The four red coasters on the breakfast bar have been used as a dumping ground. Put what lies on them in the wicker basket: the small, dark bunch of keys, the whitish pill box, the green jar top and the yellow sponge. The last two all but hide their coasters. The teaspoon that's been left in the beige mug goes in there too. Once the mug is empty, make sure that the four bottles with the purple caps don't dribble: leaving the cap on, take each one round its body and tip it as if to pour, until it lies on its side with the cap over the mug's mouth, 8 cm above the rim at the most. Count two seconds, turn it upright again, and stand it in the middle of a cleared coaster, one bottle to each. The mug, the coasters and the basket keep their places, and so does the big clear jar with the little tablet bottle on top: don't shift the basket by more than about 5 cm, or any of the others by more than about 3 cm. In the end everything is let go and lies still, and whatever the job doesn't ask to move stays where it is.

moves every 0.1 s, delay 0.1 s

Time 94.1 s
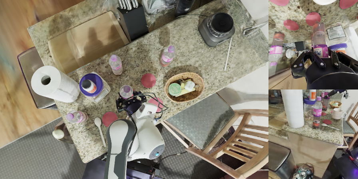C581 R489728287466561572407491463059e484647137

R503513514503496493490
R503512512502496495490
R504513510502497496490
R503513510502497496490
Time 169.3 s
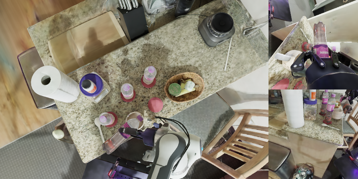C581 R487727239415550516454414523059e487646135

R538474528521500482490
R538475529521500482490
R538476529520500482490
R539476529520500482490
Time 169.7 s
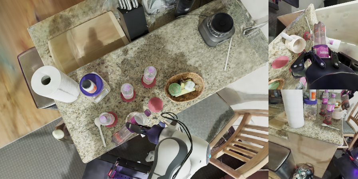C581 R496720246424560527440420509059e485646131

R539478530520500481490
R540479530520500481490
R540482531520500481490
R540485532520500481490
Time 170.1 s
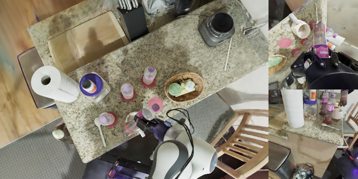C581 R506714255436566541427432495059e483646130

R539490533520500482490
R538494534520499482490
R534501534520499482490
R532508533519499481490
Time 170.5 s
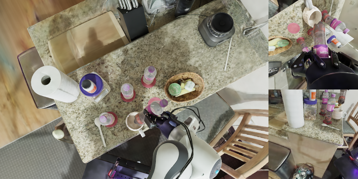C581 R518710263452567556414453483059e483646129

R527520530518500480490
R522529527516500479490
R516538523515500479490
R511541519513500479490
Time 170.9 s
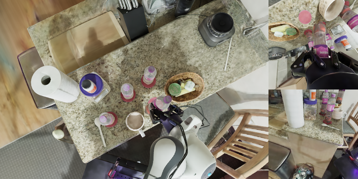C581 R526713271464565567407472477059e483646131

R508534513509500484490
R506531509506500488490
R505525507505500491490
R505523507504500493490
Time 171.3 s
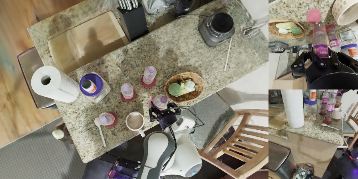C581 R528723274476563574403491476059e483646133

R504521507504499494490
R503518507503499495490
R503515507502500496490
R502513506501500497490
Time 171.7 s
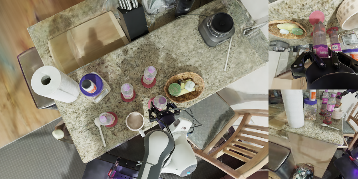C581 R529729274479562576403497476059e484646134

R501513506
R501513506
R502513506
R502511506
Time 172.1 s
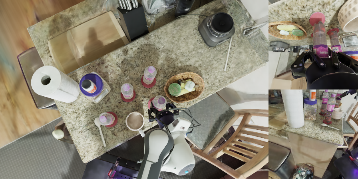C581 R529732275480562576403499476059e485646135

R502508506
R502506506
R502504506
R501504506
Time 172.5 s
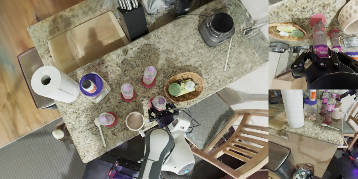C581 R529734275480562576403499476059e486647136

R501503505
R501502505
R502500504
R502498504
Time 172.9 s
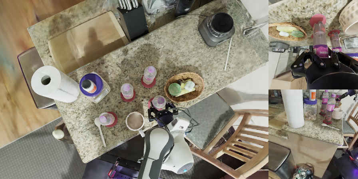C581 R529735275481562576403500476059e486647137

R502497503
R501498502
hold
hold
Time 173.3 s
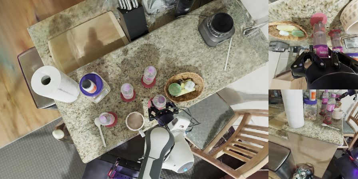C581 R529735276481562576403500476059e486647138

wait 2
R500505500
R499508501
R499511502
R498509502
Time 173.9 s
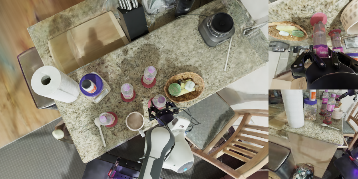C581 R529736276481562576403500476059e487647138

R498509502
R498508502
R498507502
R499506501
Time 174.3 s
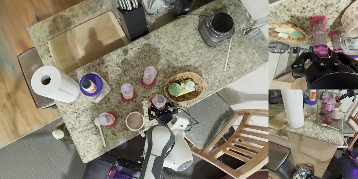C581 R529738277481562576403500476059e488647140

R499506501
R499504501
R499502501
hold
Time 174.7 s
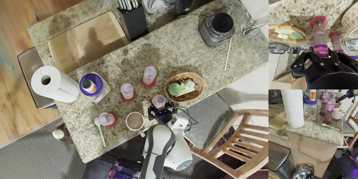C581 R529740277481562576403499476059e488647141

hold
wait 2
R499501501500500500528
R499501500500500500528
R499501500500500500528
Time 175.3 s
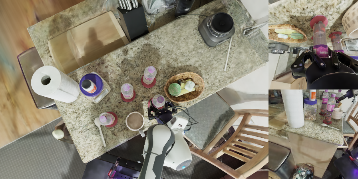C581 R529740277481562576403500476062e488647141

R500502499500500500521
R500503499500500500513
R500503498500500500505
R500503498
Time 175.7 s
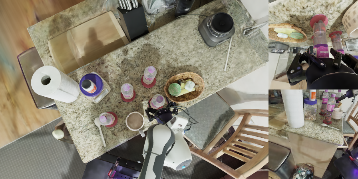C581 R529740277481561577403500476086e488647141

R500502498
R500501498
hold
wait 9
R502492490
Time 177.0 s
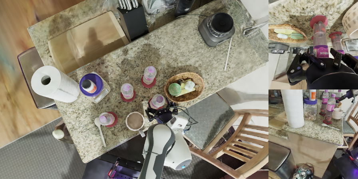C581 R529741277481561577403500476086e488647141

R504485482
R507475470
R507468460
R505467458
R503470460
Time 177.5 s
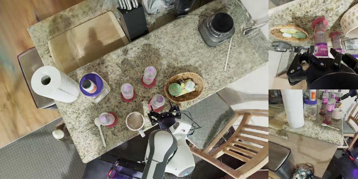C581 R532736273482561577403502476086e486647137

R499481470
R496490480498499502500
R495498489497499502500
R495501493497499502500
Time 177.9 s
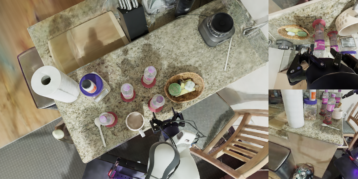C581 R534729264483560578403503477086e480646127

R496501496498499503500
R496500496498499503500
R498499497
R500499497
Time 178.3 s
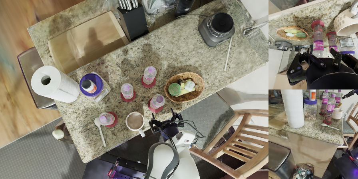C581 R533729263482561577403501476086e480646127

R500498499
hold
hold
hold
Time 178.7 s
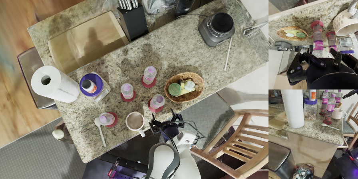C581 R533729263481561576403499476086e479646127

hold
hold
hold
hold
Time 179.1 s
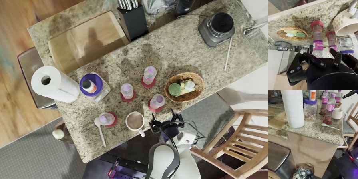C581 R533729263481561577403499476086e479646127

hold
hold
hold
hold
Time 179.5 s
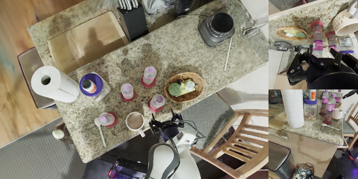C581 R532729263481561576403500476086e479646127

hold
hold
hold
hold
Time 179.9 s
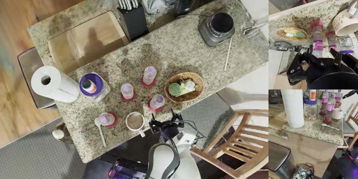C581 R532729263481561576403500476086e479646127

done
